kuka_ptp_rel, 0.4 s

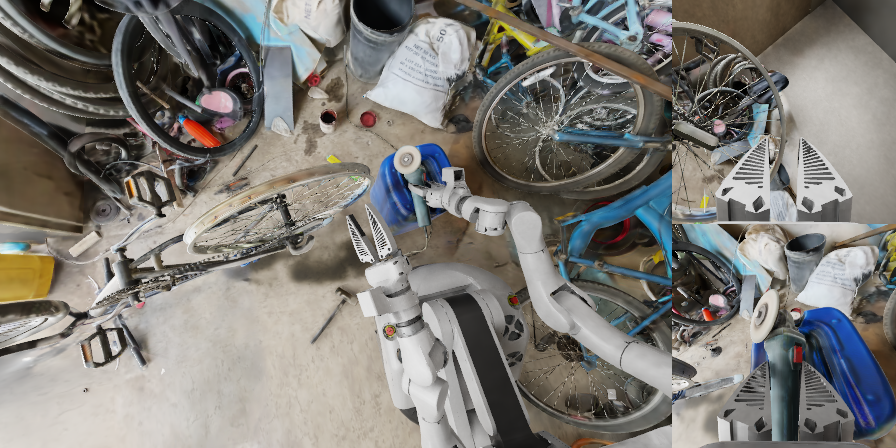R joints -27 10 -15 -89 55 -65 -56, 643 16 483, 58 15 -80, -2 -98 -19, 57. L joints 81 -3 -10 -159 -58 20 29, 512 305 834, 99 17 4, 7 -62 78, 53. Camera 398 392 1416, 18 -5 -98, -23 -97 0

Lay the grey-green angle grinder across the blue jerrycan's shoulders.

R: PTP_REL {A1 0.04, A2 -0.11, A3 -0.21, A4 0.36, A5 -0.26, A6 0.35, A7 0.41}
R: GRIP(17.5)
L: GRIP(54.5)
